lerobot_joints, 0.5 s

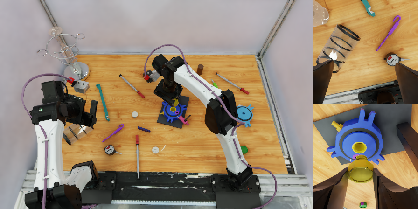R joints 38 129 122 -75 -1 -21, 351 -45 110, 8 9 -99, 85 -53 3, 38. L joints 14 57 62 -63 16 25, 218 325 205, 55 -15 -82, -26 -97 1, 93. Camera -163 7 962, 50 3 -86, 2 -100 -2
{"right_j1.pos": 38.0, "right_j2.pos": 129.1, "right_j3.pos": 122.1, "right_j4.pos": -75.3, "right_j5.pos": -0.5, "right_j6.pos": -20.8, "right_grip.pos": 40, "left_j1.pos": 14.4, "left_j2.pos": 57.1, "left_j3.pos": 62.0, "left_j4.pos": -63.3, "left_j5.pos": 16.2, "left_j6.pos": 25.2, "left_grip.pos": 100}

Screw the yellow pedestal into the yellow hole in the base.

{"right_j1.pos": 37.8, "right_j2.pos": 128.3, "right_j3.pos": 120.8, "right_j4.pos": -74.6, "right_j5.pos": -2.2, "right_j6.pos": -21.8, "right_grip.pos": 0, "left_j1.pos": 14.4, "left_j2.pos": 57.1, "left_j3.pos": 62.0, "left_j4.pos": -63.3, "left_j5.pos": 16.2, "left_j6.pos": 25.2, "left_grip.pos": 100}
